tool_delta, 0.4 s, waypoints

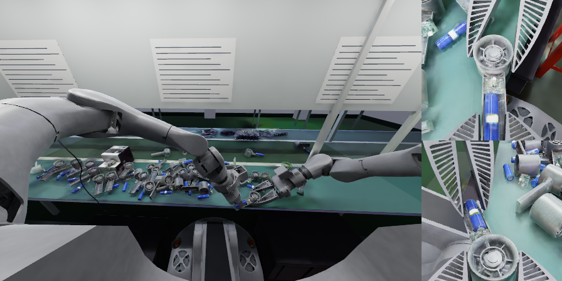R 228 541 413, -80 60 -4, -5 -1 100, 55. L 140 530 376, 43 88 20, 42 0 -91, 27. Base. Camera 580, 0 46 89, 100 0 0

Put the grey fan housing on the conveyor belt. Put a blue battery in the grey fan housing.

R500500500500500500494 L499501500499500500501 B500500500
